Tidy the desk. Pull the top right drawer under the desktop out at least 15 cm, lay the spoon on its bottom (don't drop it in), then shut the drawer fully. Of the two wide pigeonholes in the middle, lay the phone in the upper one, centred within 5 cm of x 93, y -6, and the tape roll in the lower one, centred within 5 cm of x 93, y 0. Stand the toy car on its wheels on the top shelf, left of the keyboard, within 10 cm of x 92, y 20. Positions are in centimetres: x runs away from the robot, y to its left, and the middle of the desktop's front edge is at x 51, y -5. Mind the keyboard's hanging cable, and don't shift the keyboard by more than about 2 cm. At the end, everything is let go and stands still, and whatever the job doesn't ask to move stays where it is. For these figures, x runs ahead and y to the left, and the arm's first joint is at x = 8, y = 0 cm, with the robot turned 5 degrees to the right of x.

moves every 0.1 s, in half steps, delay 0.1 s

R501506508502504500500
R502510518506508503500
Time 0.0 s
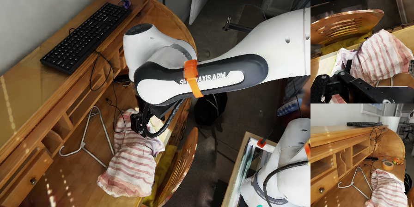C552 R496663346509598482433493426089e595563312

R503524545514522505500
R507538569523534506500
R514552598531548509500
R518562614537558510500
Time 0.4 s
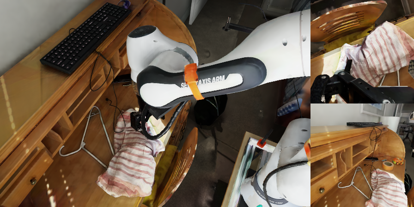C552 R496667352505599488426495433089e595563312

R522566621539562512500
R521568623541562512500
R519570623543560512500
R515574622543556512500
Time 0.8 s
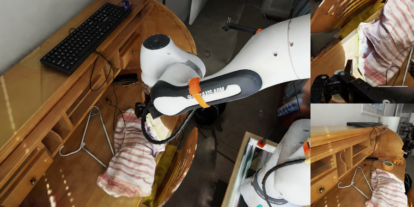C552 R498676371498600507409502458089e594563313

R513578624543550512500
R513580626543544512500
R512586634545538513486
R508588636543532511486
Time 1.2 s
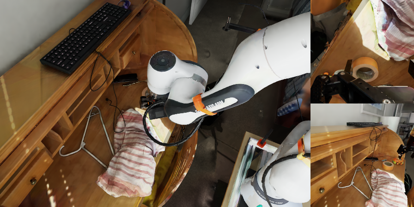C552 R502687390498595532402504482088e588564318

R502568599529524509488
R495568602529518509487
R486544579521512508489
R489554605531510507491
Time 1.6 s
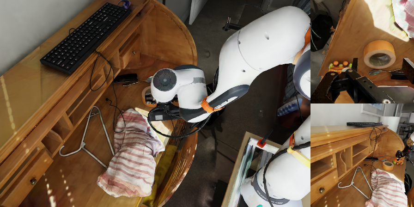C552 R505698405500587549400504494068e579567329

R495570628538510506490
R502586653546510505490
R503592649544510505485
R494588636540510504493
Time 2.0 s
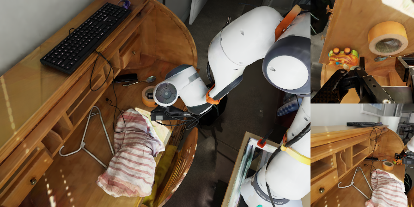C552 R508709424501574567400502500053e570573341

R483564603532508503492
R478542576524504502500
R477518548516502504500
R483502530510500503500
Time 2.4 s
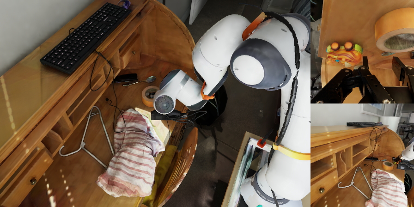C552 R508718435503567574400501503044e563581349

R488494521508500503500
R492490515506500501500
R495492514
R495494512
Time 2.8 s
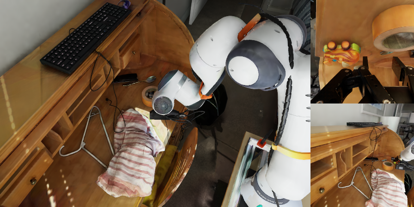C552 R507718437503565576400501503044e561582351

R495496510
R497498506
hold
hold
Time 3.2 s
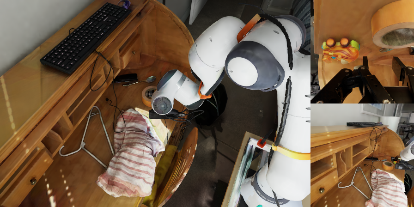C552 R506717438503564577400501503044e560583351

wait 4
R499508508
R498516516
R496534538
R494552556
R494564558498500502495
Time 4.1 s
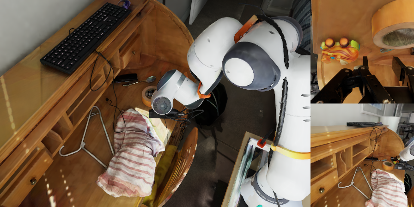C552 R506719441503563578400501503044e559585352

R492572554498500502495
R494572540496500502495
R493566529
R494554519
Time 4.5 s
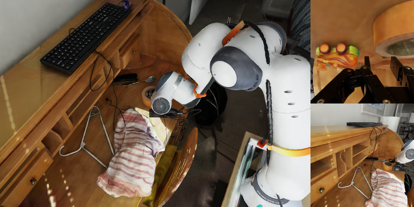C552 R506728448504562578400502503039e555592358

R494544516
R497532512
R499522510
R499512506e514508520
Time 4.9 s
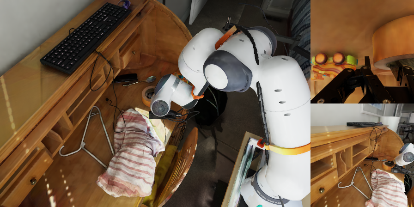C552 R505735450503562578400502503038e553597361

R502506504e516504518
R502504502
hold
hold
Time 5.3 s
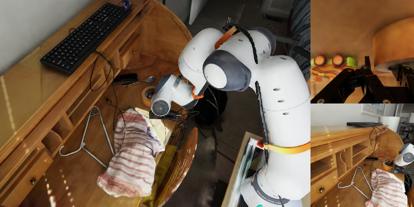C552 R506735451503563578400501503038e553598362

hold
hold
hold
R500500500500498500462
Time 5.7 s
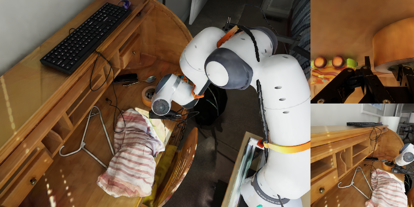C552 R506735450503564577400500504038e554598363

R500500500500498498462
R500500500500500498464
R502500500500500500473
R502500500500500500474
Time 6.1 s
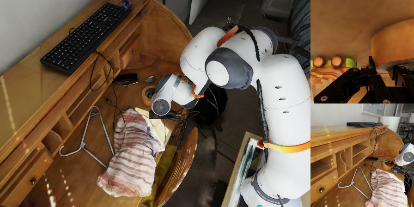C552 R505735450502564577400500503026e555598363

R502500500500500500474
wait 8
R502488498
R501476494
R497442486
R492406477
R476380445500496500490
R461366413500490500490
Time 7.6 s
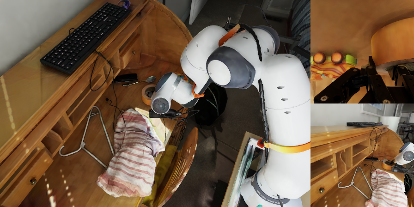C552 R505732450502564577400501503026e556595362

R443370371500484502490
R434382342500480500490
R431392330500478500490
R431398332502478500490
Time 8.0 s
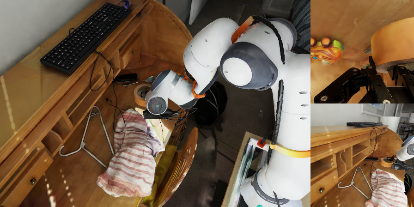C552 R494717436495564576400500494026e559584352

R431404348504476500490
R428408364506476503490
R412416380510474505490
R393420388511472507490
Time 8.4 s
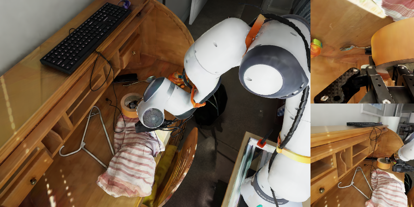C552 R478705411481564574403498477026e561577340

R369432404513468511490
R350440416515464514490
R350448438514466516490
R356460453512470517490
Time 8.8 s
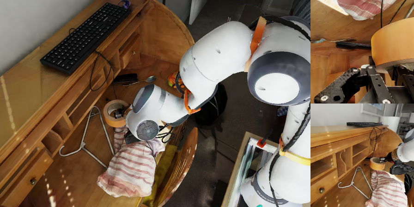C552 R462699398467560573408496462026e561576336

R385474468509478515490
R410484477505484513490
R441490486503492510490
R461490490501496510490
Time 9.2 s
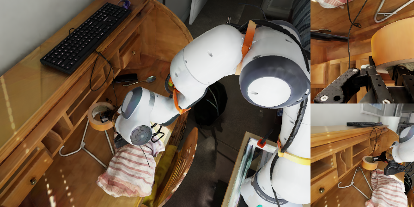C552 R447695394455555571414494450026e557578336

R473488491499498508490
R477486490499500508490
R479486490499500508490
R479486490499500508490
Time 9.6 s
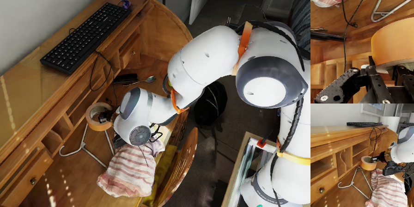C552 R446696394455554570414493450026e556579337

R483488490
R489492493
R494496497
hold
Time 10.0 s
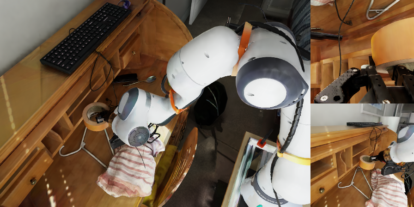C552 R443694392453553570414491449026e555579336

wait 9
R491500507
R481500512502498500490
R453502523504494502490
R428504533506490505490
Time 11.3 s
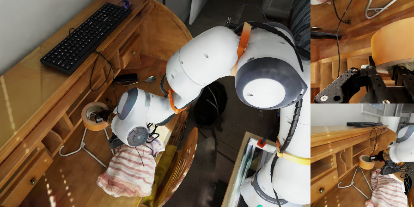C552 R442694393452553570415490449026e554580337

R420508538506490505490
R418512538503490506490
R426512533500492504490
R433510529498494502490
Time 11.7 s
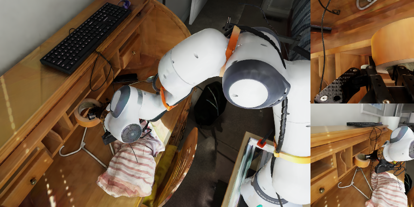C552 R432693398448548570417490445026e550584340

R445506522
R452504517
R465504510496496496490
R475506507496496496490
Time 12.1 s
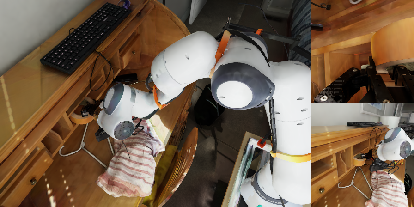C552 R425694401446547570418489444026e546589343

R486506503496498496490
R492506499496498496490
R496506498496498496490
R496504496496498496490
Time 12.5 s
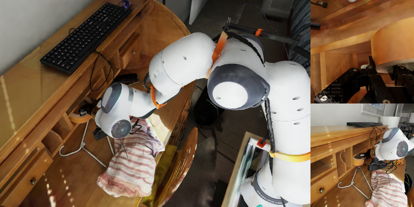C552 R423694402446546570418488444026e545591344

R496504496496498496490
R498502498
R498502500498498498514
R500502500498500498512
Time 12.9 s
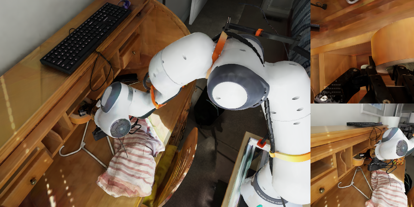C552 R422694402446548569418489444026e545591344

R500502500498500498512
R502504498498500498506
R504508496
R506508499
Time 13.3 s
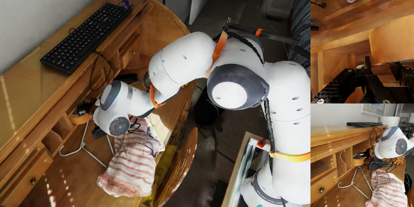C552 R422693402446549569418489443038e545591344

R506508499
R504506498
R504504498
R504502498
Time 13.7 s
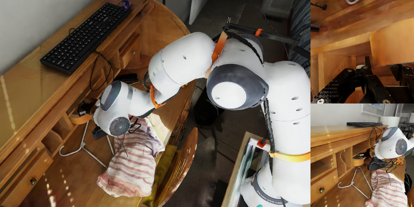C552 R422694402446549568418489443038e545591344

hold
hold
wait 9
R509490491
R514480485
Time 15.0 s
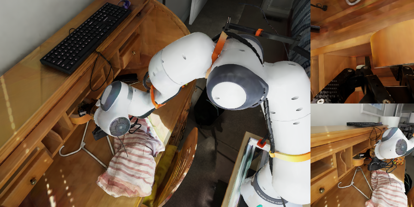C552 R422695402446549568418489443038e545590343

R526464466
R535446449
R546450424505496494479
R556460405509490487479
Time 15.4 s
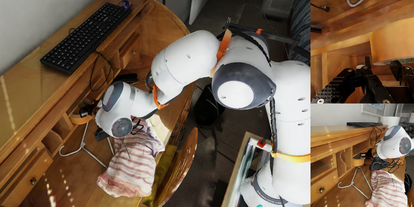C552 R425692398446550568418490443037e547587341

R551496413512488485471
R542528428514488485481
R516548461511490491491
R491560487511490495500
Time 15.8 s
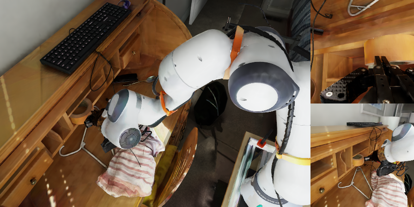C552 R432693385446553566421497438006e551582336

R457540512508494501500
R431524527506498505500
R414508533503498506500
R408498535503498506500
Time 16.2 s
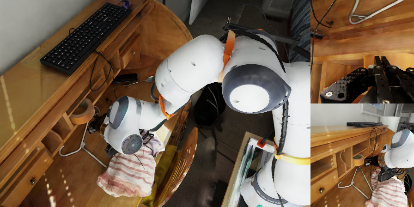C552 R432699385446553566423501436007e548584337

R416500532
R427502527
R440504520
R448504515
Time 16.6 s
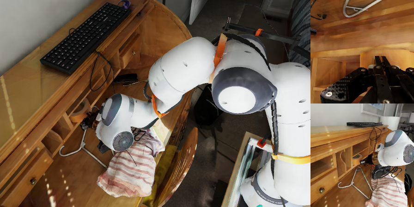C552 R424699389446551566423501436007e545588339

R459504510
R465502506
R469502505
R469502505
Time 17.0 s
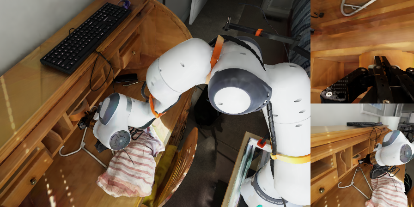C552 R422699390445551566423501436007e544590340

R471502505
R474502503
R480502502
R488502499
